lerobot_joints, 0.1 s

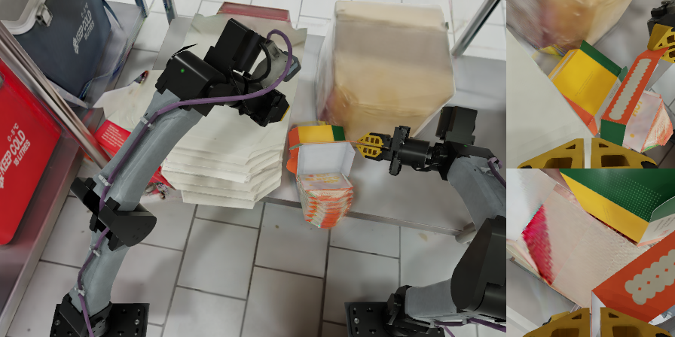R joints -14 89 58 -28 -68 84, 352 -257 190, 40 85 -33, -80 15 -58, 1. L joints -41 134 157 -73 19 -2, 379 -73 287, 24 -64 -73, -76 -59 28, 0. Camera -34 -18 875, 43 0 -90, -1 -100 0
{"right_j1.pos": -13.7, "right_j2.pos": 89.4, "right_j3.pos": 57.5, "right_j4.pos": -28.2, "right_j5.pos": -67.6, "right_j6.pos": 83.9, "right_grip.pos": 1, "left_j1.pos": -41.2, "left_j2.pos": 133.8, "left_j3.pos": 156.5, "left_j4.pos": -73.3, "left_j5.pos": 19.2, "left_j6.pos": -2.0, "left_grip.pos": 0}

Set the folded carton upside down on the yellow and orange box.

{"right_j1.pos": -14.2, "right_j2.pos": 88.4, "right_j3.pos": 53.1, "right_j4.pos": -15.9, "right_j5.pos": -71.4, "right_j6.pos": 84.4, "right_grip.pos": 0, "left_j1.pos": -41.2, "left_j2.pos": 133.8, "left_j3.pos": 156.5, "left_j4.pos": -73.3, "left_j5.pos": 19.2, "left_j6.pos": -2.0, "left_grip.pos": 0}
